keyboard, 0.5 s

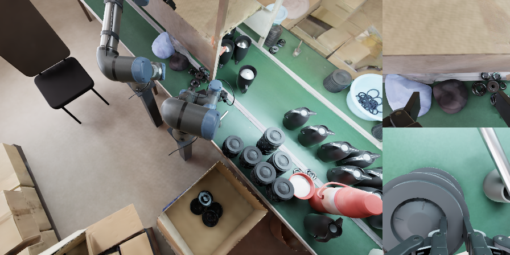R 138 1258 608, 0 100 0, 32 0 -95, 21. L -126 845 1107, 38 88 29, 64 -3 -77, 87. Camera 1361, 0 94 35, 100 0 0

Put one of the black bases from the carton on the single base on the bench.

R> a14 f7 w2 q3 x21
